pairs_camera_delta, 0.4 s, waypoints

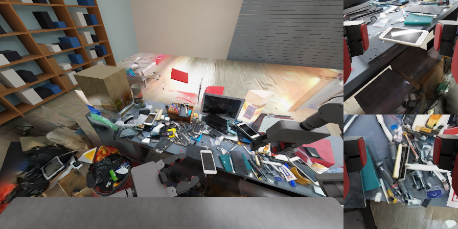R 569 213 720, 5 57 82, 98 13 -15, 106. L 88 286 624, 82 -7 57, 43 74 -52, 106. Base. Camera 756, 0 -75 -66

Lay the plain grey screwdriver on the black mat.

L: position x=+0 y=+0 z=+0 rotation rx=+0.0 ry=-0.1 rz=+0.0 | base forward=+7 left=+5 turn_left=+0.7
